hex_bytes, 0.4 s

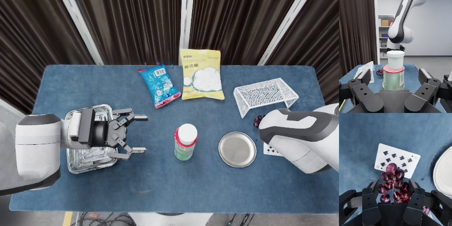R 381 811 243, -3 99 16, -99 0 -14, 50. L -82 631 201, 100 1 0, 0 0 -100, 85. Camera 863, -2 92 39, 100 2 0

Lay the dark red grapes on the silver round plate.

83FA9C7C77C67FD689E25800800800800800800000
